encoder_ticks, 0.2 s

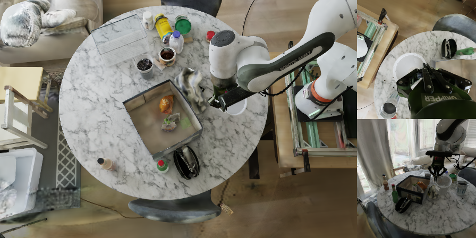R joints 50 -8 -44 -133 14 120 62, 454 109 244, -15 29 -95, 90 44 -1, 6. Camera 633 463 1232, 0 -30 -95, -100 0 0
2616,1956,1551,535,2202,3416,2759,6

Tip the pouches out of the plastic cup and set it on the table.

2607,2108,1486,561,2447,3317,2561,0
